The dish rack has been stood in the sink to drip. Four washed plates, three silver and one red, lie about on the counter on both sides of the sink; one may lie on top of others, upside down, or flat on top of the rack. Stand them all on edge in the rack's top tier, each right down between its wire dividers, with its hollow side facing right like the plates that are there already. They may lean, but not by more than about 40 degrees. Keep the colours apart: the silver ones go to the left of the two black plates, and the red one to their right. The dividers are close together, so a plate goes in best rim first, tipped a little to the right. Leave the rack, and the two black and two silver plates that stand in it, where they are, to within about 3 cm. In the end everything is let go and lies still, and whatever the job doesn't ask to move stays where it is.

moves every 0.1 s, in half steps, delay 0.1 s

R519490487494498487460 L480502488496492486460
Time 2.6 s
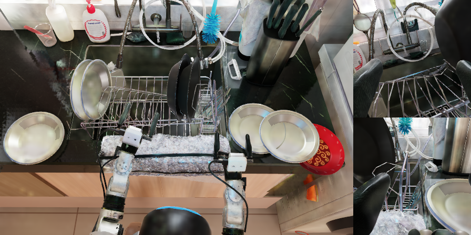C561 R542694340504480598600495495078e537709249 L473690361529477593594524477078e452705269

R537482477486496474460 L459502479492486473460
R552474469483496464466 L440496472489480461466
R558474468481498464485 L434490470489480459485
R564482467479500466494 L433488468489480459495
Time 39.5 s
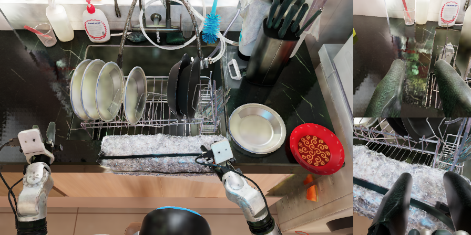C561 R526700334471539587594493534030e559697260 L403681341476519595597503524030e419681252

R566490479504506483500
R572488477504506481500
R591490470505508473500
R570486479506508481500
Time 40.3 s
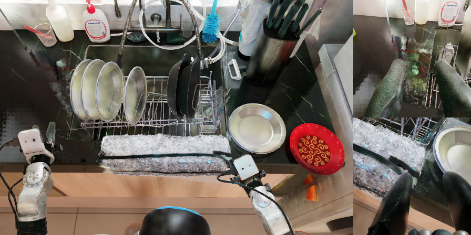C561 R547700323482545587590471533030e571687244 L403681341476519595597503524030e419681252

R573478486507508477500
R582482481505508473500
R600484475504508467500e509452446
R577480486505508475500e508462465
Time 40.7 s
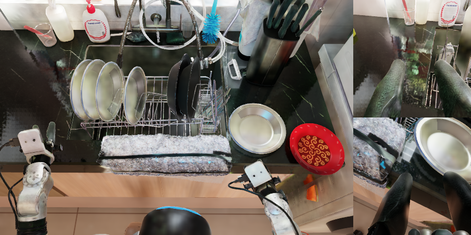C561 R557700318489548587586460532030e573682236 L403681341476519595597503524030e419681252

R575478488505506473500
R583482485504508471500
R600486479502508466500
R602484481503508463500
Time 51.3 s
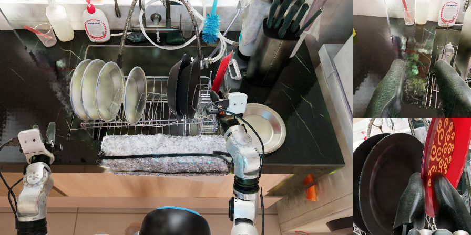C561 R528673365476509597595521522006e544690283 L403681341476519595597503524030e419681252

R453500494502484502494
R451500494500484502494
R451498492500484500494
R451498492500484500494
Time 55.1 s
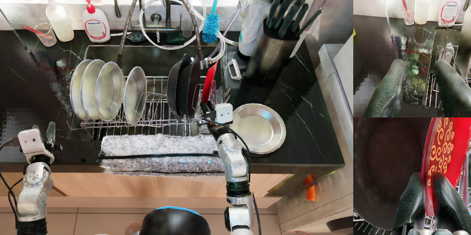C561 R521688366468510594595511530006e542695279 L403681341476519595597503524030e419681252

R494536497489498493494
R496534497488498498494
R495534495488498498494
R497534494488498500494
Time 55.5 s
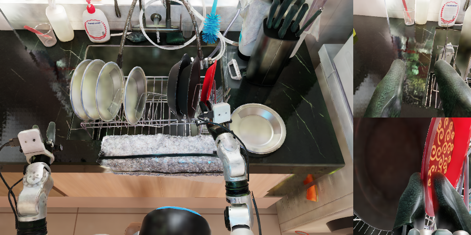C561 R521688366469510595595508530006e542695279 L403681341476519595597503524030e419681252

R497534494488498500494
R497532496490498499494
R497530496490500499494
R498520498494500499494
R500518498494500499494
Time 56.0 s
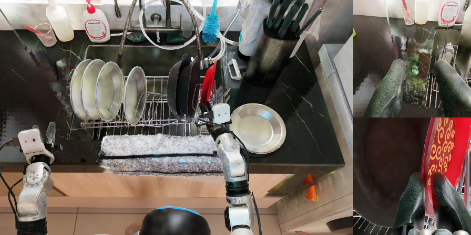C561 R521689366469512594595508531006e542695279 L403681341476519595597503524030e419681252

R500518498494500501494
R500516498
R500516498
R500516498
R500516498
R500516498
R500514498
R500514498
R500516498
R500516498494502501525
R500516498494500501525
R502496500502502500519
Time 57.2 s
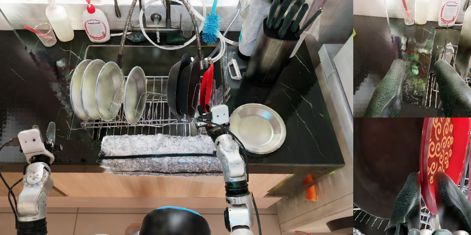C561 R520695365468519593595510531019e542695279 L403681341476519595597503524030e419681252

R509468507512502500500
R505474505510502501500
R504480503506502501500
R502490502
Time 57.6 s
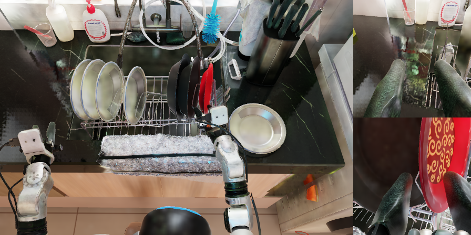C561 R520694365468517593595509531030e541696278 L403681341476519595597503524030e419681252

R500494500
hold
hold
hold
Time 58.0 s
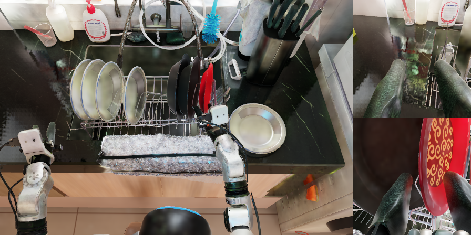C561 R520693365468516593595509531030e542696278 L403681341476519595597503524030e419681252

hold
R504498487
R509496475
R518492449
R523492432
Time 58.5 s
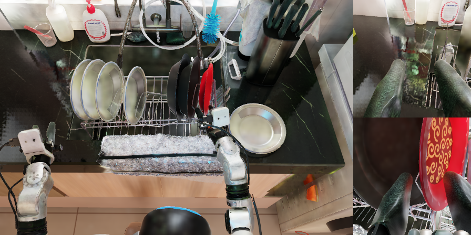C561 R521693362468516593595509531030e543697276 L403681341476519595597503524030e419681252

R517490445
R524490454502496484500
R539498459502494467500
R555508455500492456500
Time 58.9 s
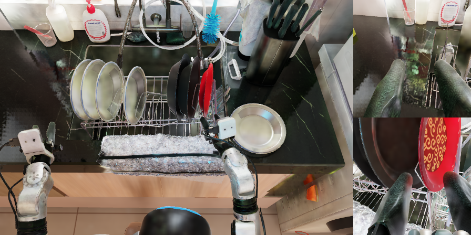C561 R526691353469517593595504531030e548699270 L403681341476519595597503524030e419681252

R551512455498490456500
R555514457498492454500
R557514458500494454500
R559514460500494454500
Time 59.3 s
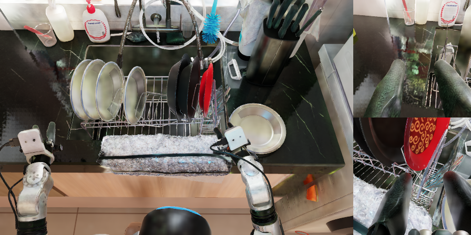C561 R535692345468526591590478537030e559696263 L403681341476519595597503524030e419681252

R562510462502494455500
R566510461502494453500
R568508463504494453500
R570506465506494453500
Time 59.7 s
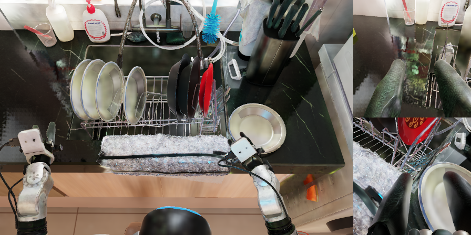C561 R545695338472535589579455543030e568690255 L403681341476519595597503524030e419681252

R570504467506494453500
R571504469506496453500
R575504470504496451500
R554500481504498467500
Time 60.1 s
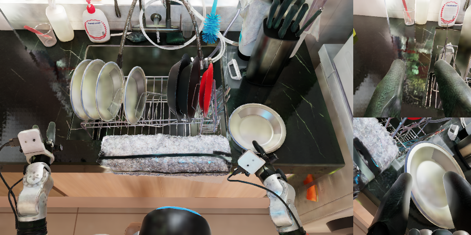C561 R555697331476541588561436546030e572684246 L403681341476519595597503524030e419681252

R552498483504500469500
R550502483504500471500
R556504481502500467500
R543498488503502477500
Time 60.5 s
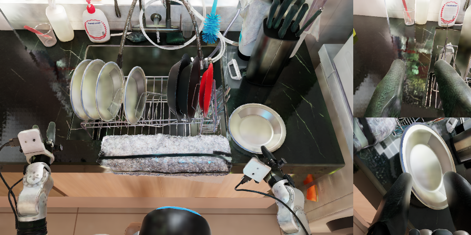C561 R561698327481544588547426547030e574681241 L403681341476519595597503524030e419681252

R539500491503502479500
R539504493502502482500
R539504493502502482500
R537502493502504482500
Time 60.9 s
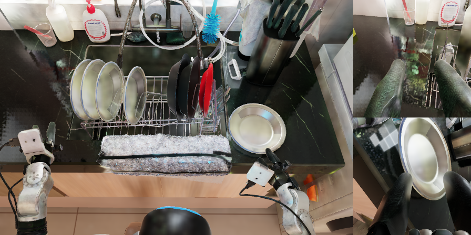C561 R565699326483544588539421547030e574679239 L403681341476519595597503524030e419681252

R535504491502504482500
R537504491500504482500
R537504493500502484500
R532500496500504488500
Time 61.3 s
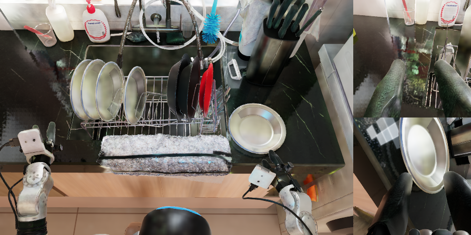C561 R567700325485545588532418548030e575678238 L403681341476519595597503524030e419681252

R526498497501504492500
R522498497499506494500
R520498497499504496500
R520500497499506496500
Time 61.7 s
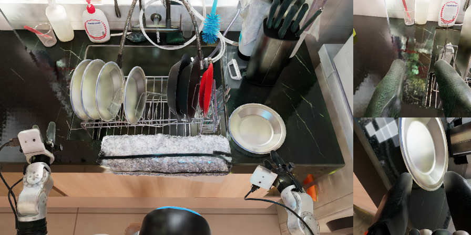C561 R568700325486545588530417547030e575677238 L403681341476519595597503524030e419681252

R520500497499504496500
R516500498
R510500499
R504500499
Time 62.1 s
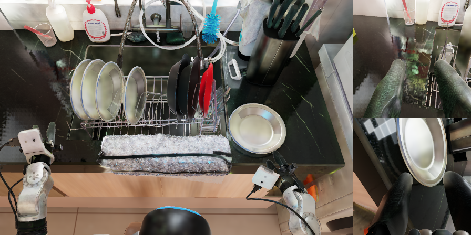C561 R571700324488546588529417547030e575677238 L403681341476519595597503524030e419681252

hold
hold
R501514508502494486500
R498526518505488473500
R495540523503482463500
